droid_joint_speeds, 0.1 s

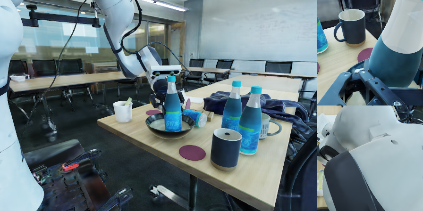R joints 36 44 -12 -96 -32 89 -32, 506 48 115, -30 -84 -45, -94 35 -2, 66. Camera 91 -380 325, 60 74 -30, 78 -62 0

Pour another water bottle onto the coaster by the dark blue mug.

[0.04, -0.25, -0.04, -0.04, -0.04, -0.19, -0.12, 0.71]
